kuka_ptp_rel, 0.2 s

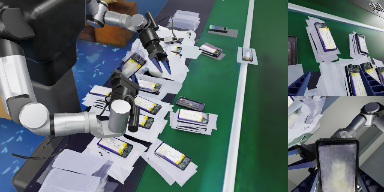R joints -38 -35 41 -79 -136 70 31, 281 63 275, -31 95 -7, -73 -19 66, 65. L joints 7 42 4 -110 87 44 103, 406 225 194, 68 -59 -44, -29 -77 57, 86. Camera 643 -741 905, -25 71 -66, 94 34 0

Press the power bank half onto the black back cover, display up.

R: PTP_REL {A1 1.12, A2 1.65, A3 -0.87, A4 0.02, A5 -2.00, A6 -1.61, A7 1.64}
R: GRIP(50.3)
L: PTP_REL {A1 3.02, A2 -1.36, A3 3.12, A4 -1.34, A5 8.02, A6 2.07, A7 6.17}
L: GRIP(86.1)
